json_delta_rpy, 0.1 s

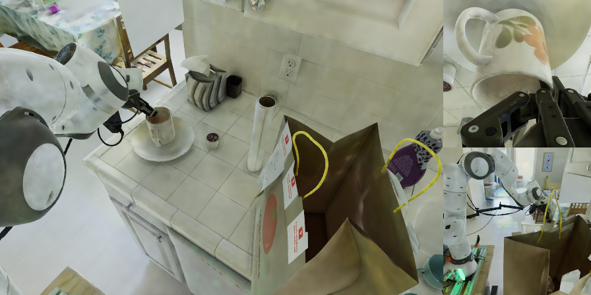R 612 289 115, 51 -11 -85, 21 98 0, 10. Camera 138 -263 756, 55 33 -76, 52 -85 1

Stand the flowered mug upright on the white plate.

{"arm": {"position": {"x": 0.0, "y": 0.1, "z": -3.8}, "grip": 0.00}}
